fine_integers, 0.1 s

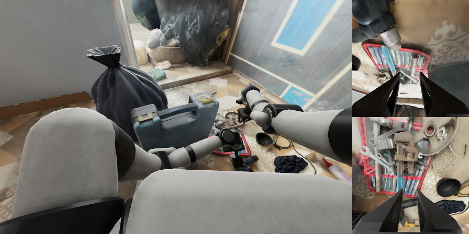R 575 -345 160, 3 1 -100, 18 -98 0, 28. L 407 -220 124, 32 -9 -94, -5 99 -11, 40. Base. Camera 60 60 733, 69 2 -73, 3 -100 0
57500,-34452,16041,-31257,-2821,-527,2826,40668,-22038,12392,-936,28143,-1422,3956,0,0,0

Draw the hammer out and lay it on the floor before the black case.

57493,-34451,16029,-31270,-2840,-508,2792,40649,-22064,12390,-931,28143,-1425,3919,974,75,-22
